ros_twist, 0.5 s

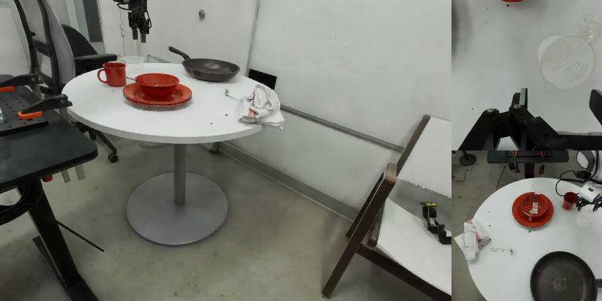R 666 270 167, 1 8 -100, 9 99 8, 68. Camera 19 -754 353, 69 50 -53, 64 -76 11

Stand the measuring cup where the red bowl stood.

twist: {linear: {x: 0.000, y: 0.000, z: -0.004}, angular: {x: 0.00, y: 0.00, z: 0.00}}
gripper: {position: 0.088}
